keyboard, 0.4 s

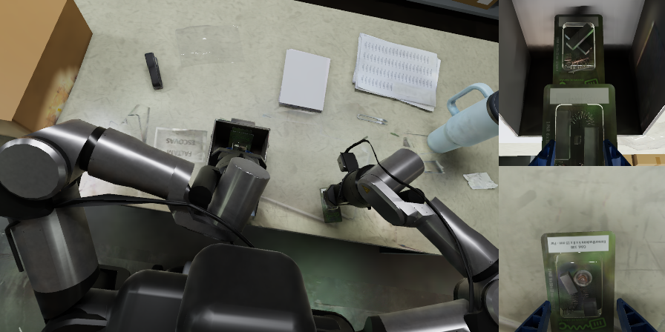R 338 813 126, -1 100 -1, 100 1 9, 47. L 47 680 227, 8 84 54, -99 0 16, 32. Camera 846, 10 96 27, 99 -11 0

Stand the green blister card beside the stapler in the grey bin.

R> a2 f19 w2 x2 L> d1 f54 s1 x11
